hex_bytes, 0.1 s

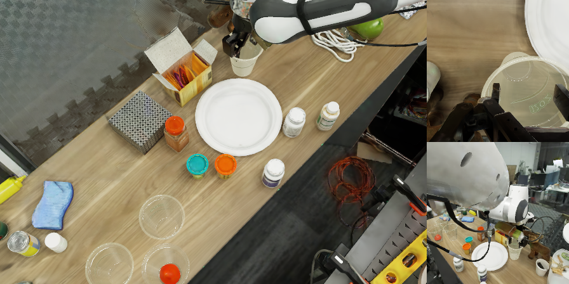R 78 891 655, 0 100 2, -71 1 -71, 58. Camera 989, 0 91 41, 100 0 0

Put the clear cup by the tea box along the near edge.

80080080080080080048B
